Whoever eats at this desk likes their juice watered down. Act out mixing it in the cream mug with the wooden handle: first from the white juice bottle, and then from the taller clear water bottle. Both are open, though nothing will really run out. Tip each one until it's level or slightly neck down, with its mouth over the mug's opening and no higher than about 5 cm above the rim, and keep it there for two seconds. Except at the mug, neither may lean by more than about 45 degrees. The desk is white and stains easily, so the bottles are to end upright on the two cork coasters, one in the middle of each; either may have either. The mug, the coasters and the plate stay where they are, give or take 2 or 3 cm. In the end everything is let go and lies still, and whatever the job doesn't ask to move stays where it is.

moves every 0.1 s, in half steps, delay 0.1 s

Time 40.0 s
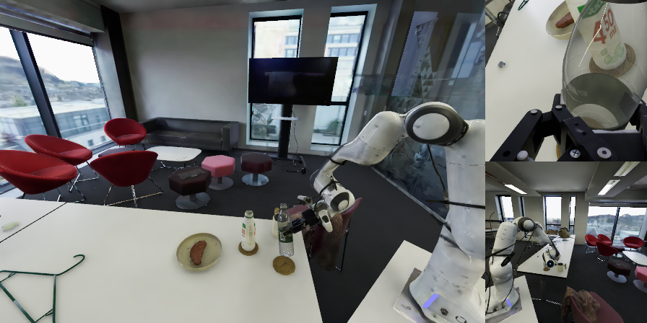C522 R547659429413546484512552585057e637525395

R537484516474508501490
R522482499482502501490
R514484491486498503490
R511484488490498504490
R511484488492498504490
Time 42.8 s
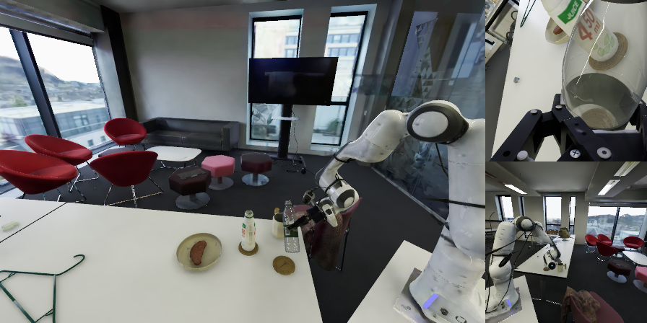C522 R550656428412543480521572566057e640524396

R471486477441534485490
R469482483439536483490
R466480492437538483490
R462480500437538483490
R457480510437538483490
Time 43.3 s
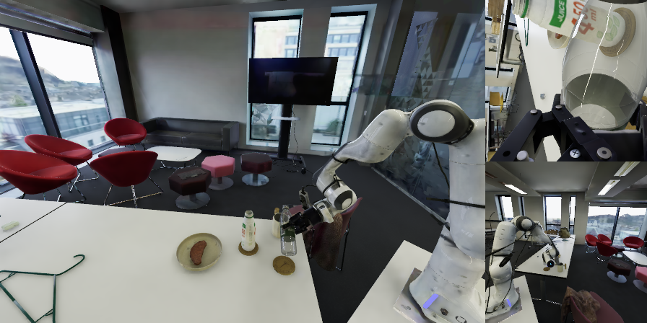C522 R545654423412544479538589526057e639523394

R455482516437538483490
R455484524441536483490
R457486528443536483490
R461490528453530486490
R465494526459526488490
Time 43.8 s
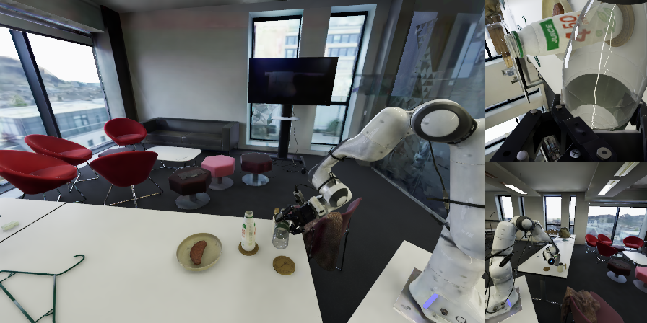C522 R539650425412544480547586482057e639523393

R473500523470520491490
R477506521480514493490
R483510517488508495490
R485512513494506496490
R487512511
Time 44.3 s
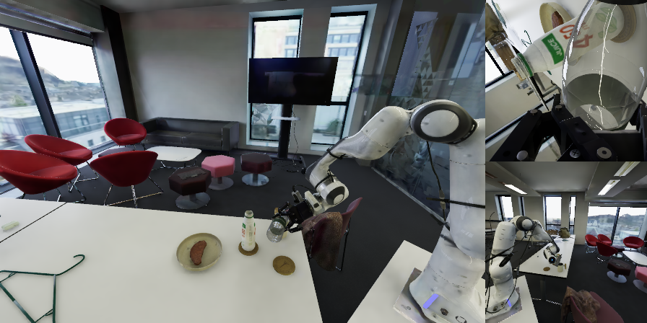C522 R536648427412544480548581466057e639523393

R489510512
R489508512
R489508512
R490508510
R492506508
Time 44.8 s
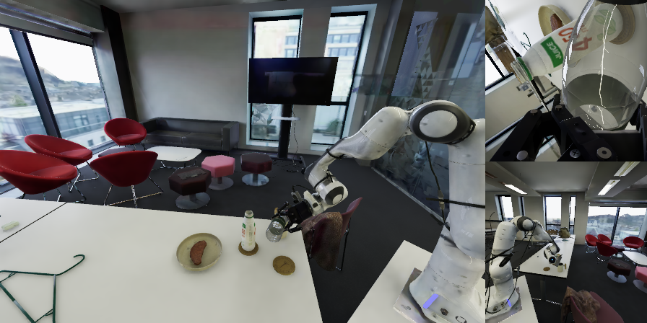C522 R535649427413545481549580466057e638524394

R496504506
R500502504
hold
hold
hold
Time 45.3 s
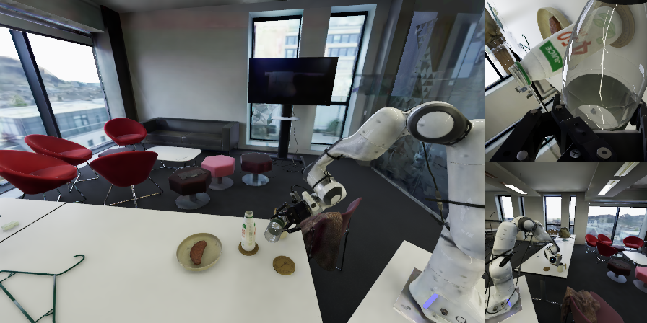C522 R535650428413545481549580465057e637524394

hold
hold
hold
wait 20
R502500498506498502490
R504502494510494502490
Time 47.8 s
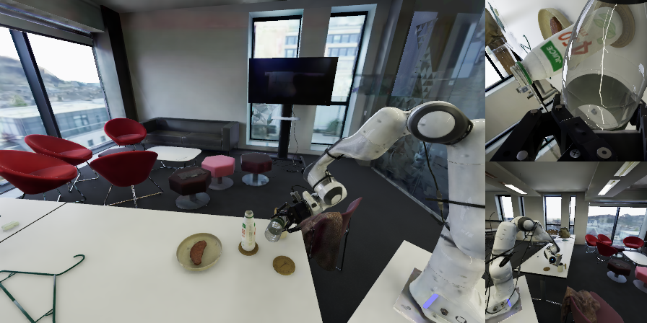C522 R535650428413545482549581466057e638524394

R513504489524488505490
R519506483536482508490
R529508479548476510490
R533508478555472513490
R537508484559468515490
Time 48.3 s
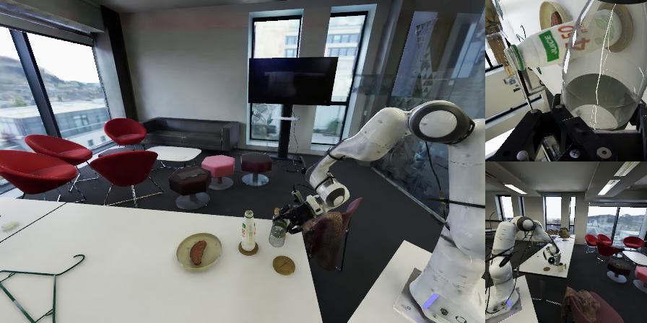C522 R539652425413546482548588492057e639523393

R539508490561468515490
R540508500563468515490
R538508504563466515490
R536508510563466515490
R533508516563466515490
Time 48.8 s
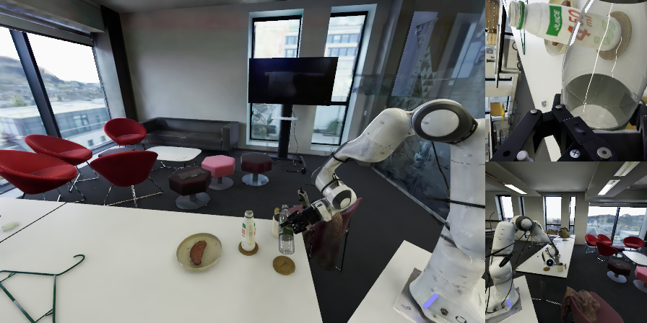C522 R546654425412545484537585538057e640523393

R533508522563464515490
R531510525563464515490
R525506523559466513490
R517506519554468511490
R504498492552464510490
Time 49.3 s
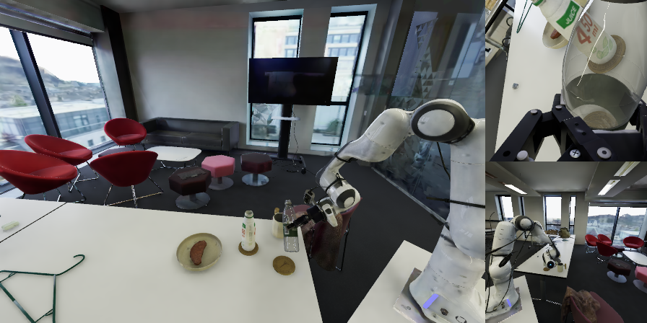C522 R551655430412544485519564575057e641522394

R493490470552462510490
R484484451553458513490
R481480437555454513490
R479482427555454513490
R479484425553454513490
